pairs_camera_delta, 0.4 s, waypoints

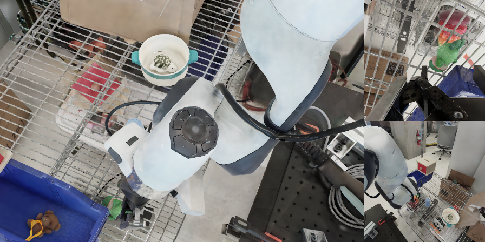R -120 161 797, -40 43 81, 4 89 -46, 66. Camera 848, 0 -46 -89

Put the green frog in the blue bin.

position x=-14 y=+27 z=+49 rotation rx=-0.2 ry=-0.3 rz=+0.3 grip=+1
